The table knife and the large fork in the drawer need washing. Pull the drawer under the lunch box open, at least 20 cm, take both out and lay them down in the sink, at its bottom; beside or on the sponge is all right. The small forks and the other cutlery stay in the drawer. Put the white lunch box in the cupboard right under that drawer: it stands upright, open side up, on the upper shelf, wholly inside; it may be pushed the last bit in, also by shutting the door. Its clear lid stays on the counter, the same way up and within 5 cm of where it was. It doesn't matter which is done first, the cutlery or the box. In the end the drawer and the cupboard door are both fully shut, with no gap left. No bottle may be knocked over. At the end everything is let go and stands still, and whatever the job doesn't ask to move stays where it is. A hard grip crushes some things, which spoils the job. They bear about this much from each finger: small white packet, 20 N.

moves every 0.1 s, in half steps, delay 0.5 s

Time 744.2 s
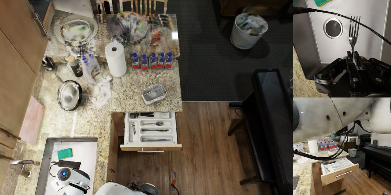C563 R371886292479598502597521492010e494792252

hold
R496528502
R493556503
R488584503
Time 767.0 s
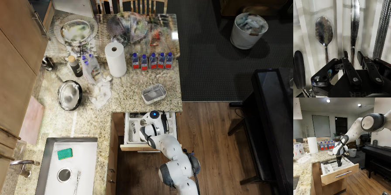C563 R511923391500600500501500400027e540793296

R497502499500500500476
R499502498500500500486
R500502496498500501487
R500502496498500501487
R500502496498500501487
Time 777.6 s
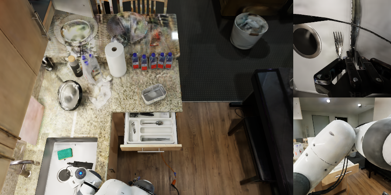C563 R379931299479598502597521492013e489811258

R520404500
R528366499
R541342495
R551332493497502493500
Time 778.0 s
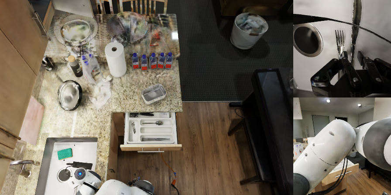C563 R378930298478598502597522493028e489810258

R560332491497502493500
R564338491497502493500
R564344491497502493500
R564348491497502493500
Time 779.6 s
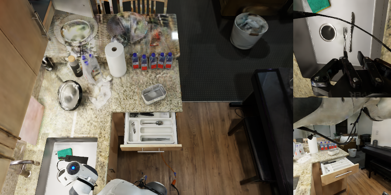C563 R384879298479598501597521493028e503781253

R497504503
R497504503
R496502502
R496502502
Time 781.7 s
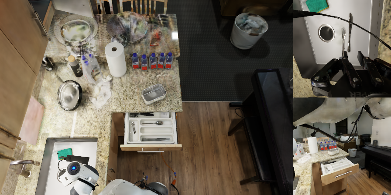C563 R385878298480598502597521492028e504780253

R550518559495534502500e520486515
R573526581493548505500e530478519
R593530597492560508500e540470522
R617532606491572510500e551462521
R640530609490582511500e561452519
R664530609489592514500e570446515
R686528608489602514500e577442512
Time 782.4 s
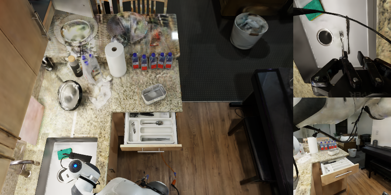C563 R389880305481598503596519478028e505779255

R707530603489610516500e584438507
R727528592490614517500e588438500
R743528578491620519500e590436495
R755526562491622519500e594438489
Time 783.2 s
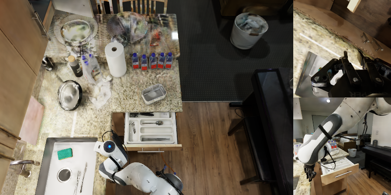C563 R435895343481597514534520408028e519772263

R755508468501620522500e586448462
R743502451503616521500e582452457
R728498436503608521500e576456453
R708494425504600520500e570458451
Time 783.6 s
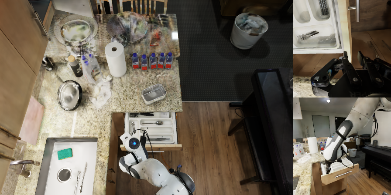C563 R474901354484597521471515406028e530767264

R686490422505592517500e563462450
R664488421506582515500e557466451
R640486425508572512500e549470452
R614484432508560512500e543474455
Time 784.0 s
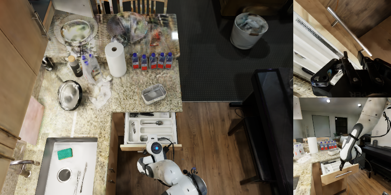C563 R510905352490596527421510439028e540762263

R588482441509546509500e537478460
R560482454508530508500e530482465
R538480468506518504500e521484469
R523480479505510502500
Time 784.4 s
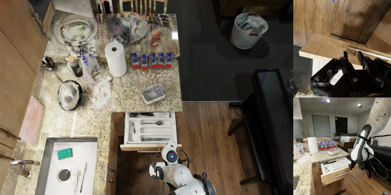C563 R535907343497595531402504478028e547759260

R515480485505504502500
R510482487505504502500
R511484484
R511484484
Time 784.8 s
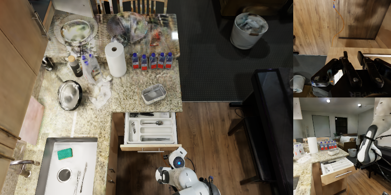C563 R545908337500595532400501498028e550757258

R510486487
R509488490
R507492495
R504496500
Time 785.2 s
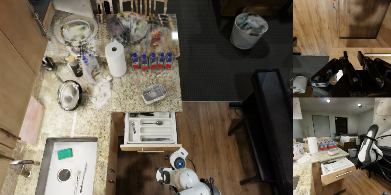C563 R546907337500595532400500499028e551757257

R503500503
R502502504
R502504504
R502504504
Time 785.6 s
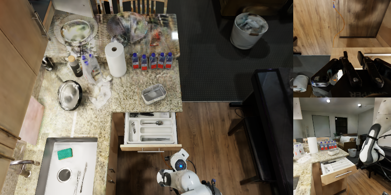C563 R546905335500594534400500500028e552756255

R500504504
R500504504
R500504504
R500504504
R500504504
R500504504
R500504504
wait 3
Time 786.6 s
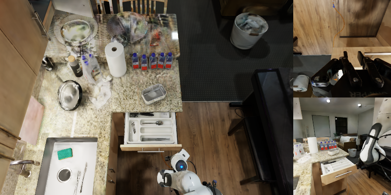C563 R547905335500594534400499500028e552756254

hold
hold
hold
R503524507502500499472
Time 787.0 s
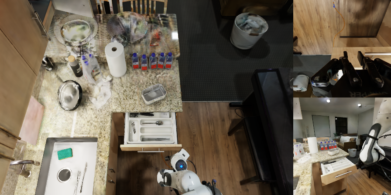C563 R547905336500594534400500500028e552756255

R505550515502500499472
R509578525503500501475
R509598531503502501484
R505610535501502502493
R497588528
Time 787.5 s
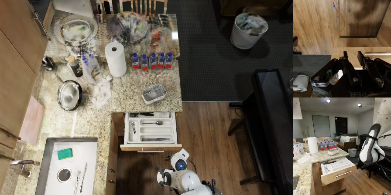C563 R547905336500594535400500500026e552757257

R492584536502502504500
R492580545504502505500
R493566543504504505500
R493552544502504505500
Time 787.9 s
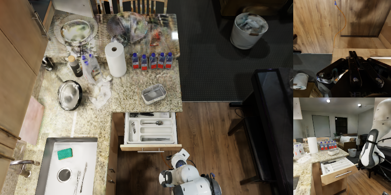C563 R550915339501593536400502498000e551763268

R492536547502502505500
R491522548
R491512548
R491510543
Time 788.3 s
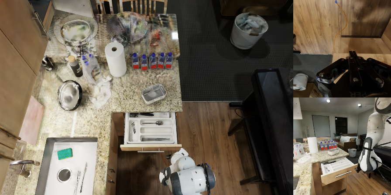C563 R550926344502593538400502498000e550772281

R490510542
R490508552500502504500
R491506568
R491504589504502505500
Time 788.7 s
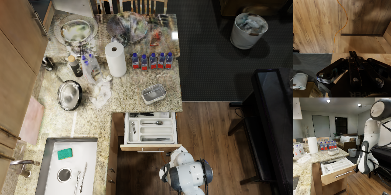C563 R551930351501592539400502499000e550777287

R492504604506502504500
R492504595508502503500
R493504602508502503500
R492504604510500502500
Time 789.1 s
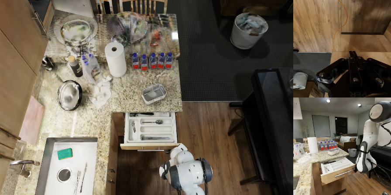C563 R550931356501592539400502499000e550779288

R492502611510500502500
R493502588508500503500
R493502593510500502500
R493502597510500502500
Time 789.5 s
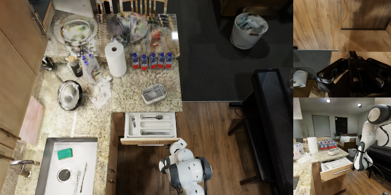C563 R550931368501590543400501499000e551783291

R494502605512500501500
R494502586507500501500
R493502593509498500500
R495502598509498500500
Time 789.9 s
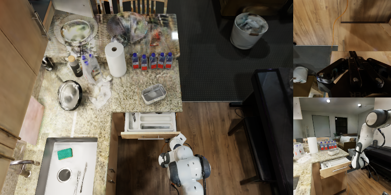C563 R550931380501588547400501500000e551787294

R496502609511498500500
R496502589509498500500
R496502596509498500500
R496502600511498500500
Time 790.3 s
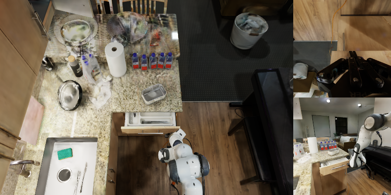C563 R550931391500586552400500500000e551792298

R498502608511498500500
R497502591509498500500
R496500600511498500500
R497498602511498500500
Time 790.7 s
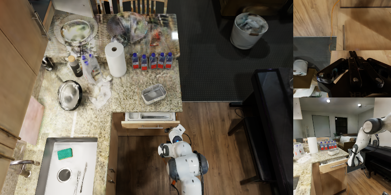C563 R550931403500583556400500501000e551798300

R498498599510498498500
R497498587508498499500
R498498575505498498500
R499498562
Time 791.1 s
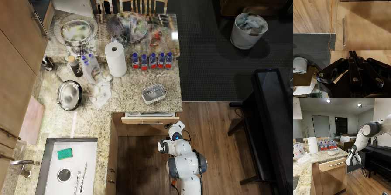C563 R549931411500582558400499501000e552803303

R499502547
R498508529
R498512521
R499512518
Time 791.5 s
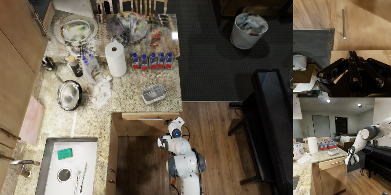C563 R549931422500579561400499501000e552809305

R499512518
R500512520
R498512516
R499508513
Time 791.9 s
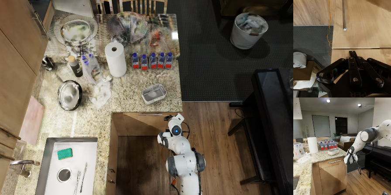C563 R549930428500578563400499501000e552812306

R499506513
R499504513
R499504513
R499502513
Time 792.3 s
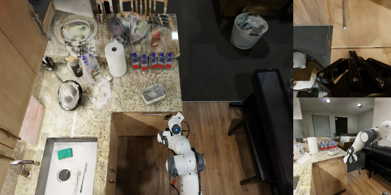C563 R549931429500578562400499501000e552813306

R499502513
R499502513
R499502513
R505506491499498498538
R510510467499498498538
R517534451497498497535
R519556435495496498526
R515562434493496499517
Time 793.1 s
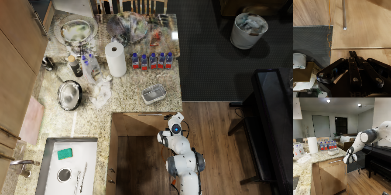C563 R549931429500579562400499501000e552814306

R509576452491496500509
R507584471491496500500
R500564485493494499500
R495560509497494499500
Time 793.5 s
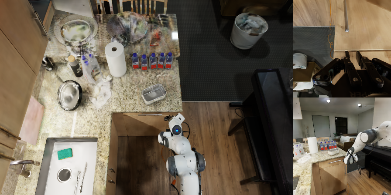C563 R552934426501579561400500502029e553814306

R492556526
R491560539
R491568543
R491554535497494499500
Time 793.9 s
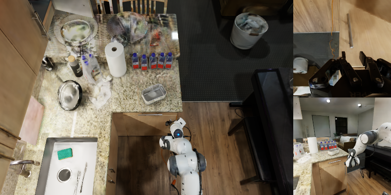C563 R555945419501582558400500502038e555818307

R493538523
R493522514497494499463
R492514508497494497463
R490510502495494498465
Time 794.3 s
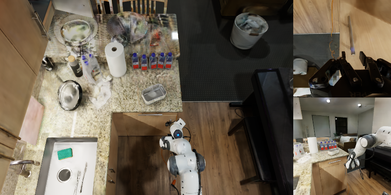C563 R555952423501581558400500502038e555826308

R491510500495496498474
R499508498495498498484
R508506494497498497488
R508506494497498497487
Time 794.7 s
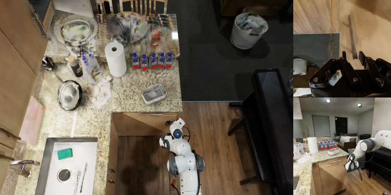C563 R555955426500580559400499502026e556832308

R508506494497498497488
R508506494
R508506494
R508506494
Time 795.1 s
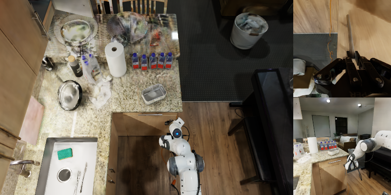C563 R553955426500581559400499500013e555832308

R508506494
R508506494
R508506494
R509506496
R509506496
R506506480495500498490
R505506463493502499490
R501506434490504498490
R498506407488508499490
R491506381487512499490
R488506365486514498490
R486506370486512498490
R480506367484512498490
R474506363484512498490
R470506358484514498490
R464504354482514499490
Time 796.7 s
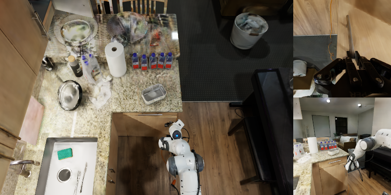C563 R553955418501582557400499503013e553828308

R457504355483514501490
R453504355483514501490
R462504385487510501490
R458504390487510501490
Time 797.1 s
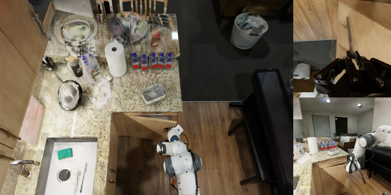C563 R551956406504584554400499508013e548820307

R453504389487512501490
R446504384487514501490
R454502402489510500490
R450502402489510500490
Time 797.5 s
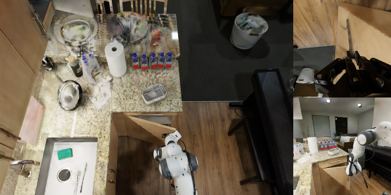C563 R546956391506587549401499514013e541814304

R444502402489510500490
R437502397489512500490
R428502392489512500490
R423502390488512503490
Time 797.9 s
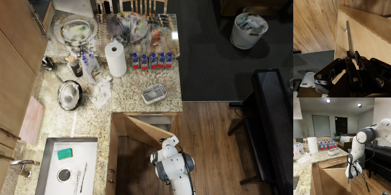C563 R541956380508589546402499518013e535810301

R419502392488512503490
R438502420490510502490e438480453
R436502425490510502490
R433502429488512503490
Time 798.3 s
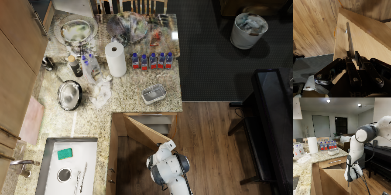C563 R535956370510590542403500523013e527807297

R425500424488512503490
R414500420488514503490
R407500419489514505490
R404500422489514505490
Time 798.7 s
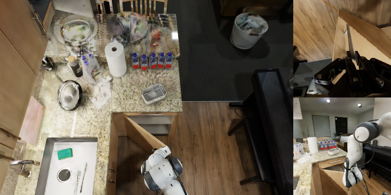C563 R526956358511591539404500527013e518805290

R403500429489512505490
R406500437489514505490
R409500444491514504490
R437500462495512502490
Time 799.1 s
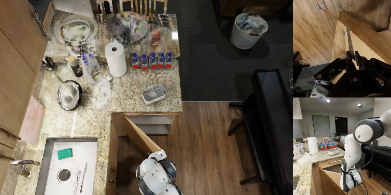C563 R516956349512593534405500532013e509803283

R438500468495512502490
R439500470495514502490
R432500469494516501490
R448500477497514499490
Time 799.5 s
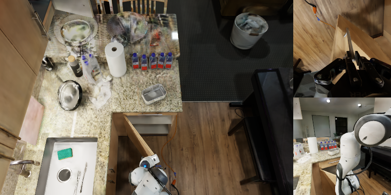C563 R502956339511595529407500536013e500802272

R465500485499508498490
R482500493e488504479
R492500497498502501526e498500495
R497500499498502501526
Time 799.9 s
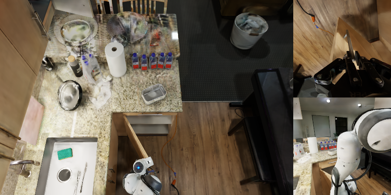C563 R492956333511596524409500541013e494802262

R497500499498502501525
R501496502500502500516
R500468496500502500508
R500440489
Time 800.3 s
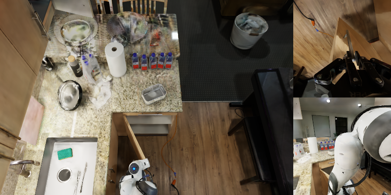C563 R488956331512596525410500543013e491803257

R498396486
R497358477
R501332478
R509322476498506501500
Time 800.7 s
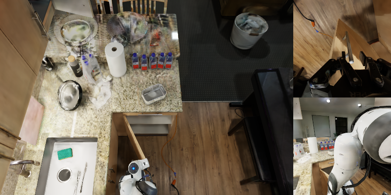C563 R487957331511597523410500543038e491802255

R516322477496506502500
R522328480497506503500e585372430
R523334479495508504500e594378436
R522340480495508504500
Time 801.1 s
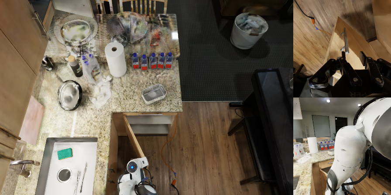C563 R484944333512596525409500542038e492795248

R516388473493508505500
R510436469494506507500
R509476470496506506500
R509494476497506503500
